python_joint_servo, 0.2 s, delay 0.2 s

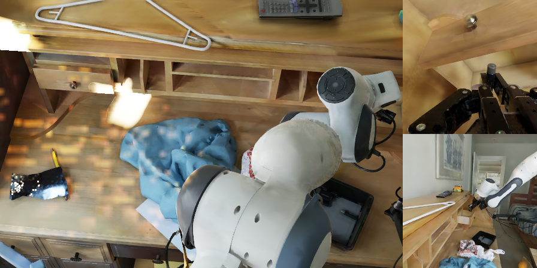R joints 18 13 -36 -122 -20 168 24, 672 -213 272, 49 -36 -79, 39 91 -16, 9. Camera -188 -26 1352, 54 14 -83, 26 -97 0
arm.servo_j([0.315, 0.220, -0.634, -2.124, -0.351, 2.933, 0.424])
arm.gripper.move(0.009)

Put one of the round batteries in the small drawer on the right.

arm.servo_j([0.070, 0.405, -0.404, -1.970, -0.176, 2.987, 0.081])
arm.gripper.move(0.000)
